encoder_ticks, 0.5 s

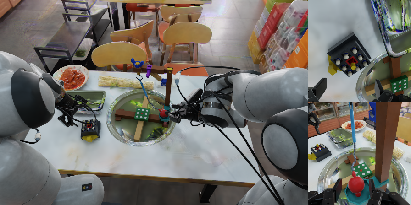R joints 52 -5 -35 -152 113 141 -141, 464 -32 183, 43 75 -50, 84 -54 -9, 53. L joints 17 -1 7 -143 -28 131 -19, 415 391 132, 4 -37 -93, 90 -39 20, 89. Camera -120 -2 952, 63 5 -78, 8 -100 0
2635,1997,1646,323,3329,3656,447,53,2242,2035,2132,417,1727,3536,1832,89

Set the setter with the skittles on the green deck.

2635,1997,1646,323,3329,3656,447,54,2278,2136,2164,482,1614,3460,1724,89
